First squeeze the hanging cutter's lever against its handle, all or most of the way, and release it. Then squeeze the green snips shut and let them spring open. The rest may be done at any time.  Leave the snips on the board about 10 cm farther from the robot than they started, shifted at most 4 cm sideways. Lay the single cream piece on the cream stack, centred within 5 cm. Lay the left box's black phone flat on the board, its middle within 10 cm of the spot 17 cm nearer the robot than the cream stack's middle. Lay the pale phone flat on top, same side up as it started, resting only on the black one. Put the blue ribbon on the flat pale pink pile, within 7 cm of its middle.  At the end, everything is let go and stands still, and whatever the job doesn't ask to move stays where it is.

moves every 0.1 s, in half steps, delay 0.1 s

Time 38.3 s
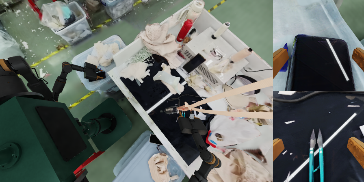C577 R588681252507571570600500490072e545644135 L419719340568573505522486404071e342687266

L503502493506500501500
L502504496508500501500
L499504496508500501500
L499504496508500501500
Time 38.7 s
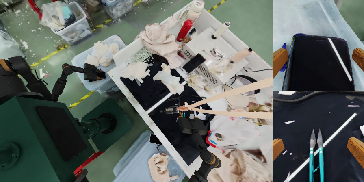C577 R588681252507571570600500490073e545644135 L420720339568573509522491403071e343685262

L501506494507500503500
L500506497507500503500
L500504497508502501500
L500506497510502503500
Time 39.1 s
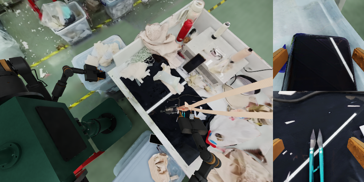C577 R588681252507571570600500490073e545644135 L420720339567573514523497403072e343683259

L499506498507502503460
L498504497501502502460
L498502497500502500460
L499502498501502502460
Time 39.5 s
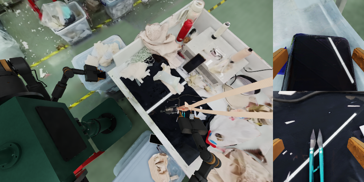C577 R588681252507571570600500490073e545644135 L421720339567572516523499403071e344683257

L499504498501502502460e507498495
L499496498
L498492497
L495486496
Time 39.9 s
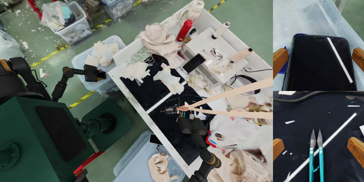C577 R588681252507571570600500490073e545644135 L420719338567573515522500403068e344682256

L493480493500500500460
L489478491500500500460
L487478489500500500460
L491488494
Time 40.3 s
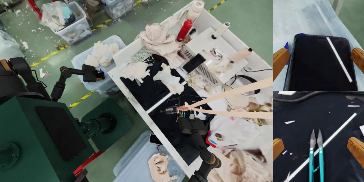C577 R588681252507571570600500490073e545644135 L417716336566574515522500402068e345682255

hold
hold
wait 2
L502506496
L501510492
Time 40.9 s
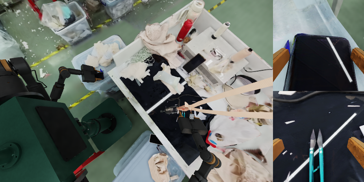C577 R588681252507571570600500490073e545644135 L417716336566574515522500403068e345681254

L501512492
L501514494
L499512498
L500510500
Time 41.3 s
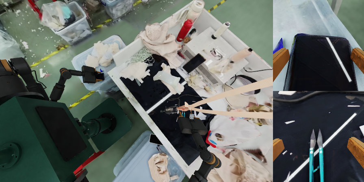C577 R588681252507571570600500490073e545644135 L418718334566574515522500402068e344680252

L500506500500500500514
hold
hold
hold
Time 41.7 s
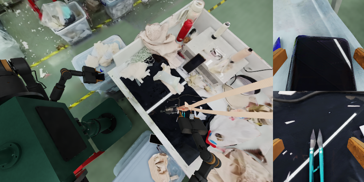C577 R588681252507571570600500490073e545644135 L418719334566574515522500402074e344680252

hold
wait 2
L500490503493500500500
L501478504486502498500
L501472509484502494500
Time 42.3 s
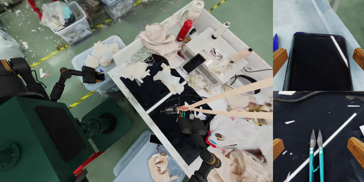C577 R588681252507571570600500490073e545644135 L417717334567574510521494403073e343682256

L501472509481500494500
L499482508489500498500
L500492507
hold
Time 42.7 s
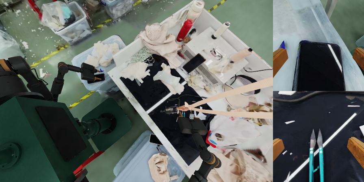C577 R588681252507571570600500490073e545644135 L417713335568573503521485403073e343686264

hold
hold
L500510500499502498500
L500522497
L498524497
